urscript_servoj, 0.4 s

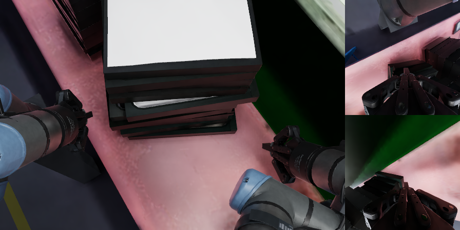R joints -61 -107 -116 -32 120 61, 495 -59 108, -5 54 -84, -50 -74 -45, 0. L joints -123 -43 -148 -70 118 -189, 174 208 170, 37 31 -87, 29 85 43, 0. Camera 219 -84 831, 17 28 -95, 85 -53 0
servoj([-1.0729, -1.8735, -2.0275, -0.5524, 2.0939, 1.0696]) # right
rq_move(255) # right
servoj([-2.1488, -0.7513, -2.5820, -1.2191, 2.0548, -3.3051]) # left
rq_move(255) # left

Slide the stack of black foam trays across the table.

servoj([-1.0618, -1.9353, -2.0120, -0.4929, 2.1204, 1.1072]) # right
servoj([-2.2211, -0.8294, -2.6487, -1.1099, 2.1162, -3.4310]) # left
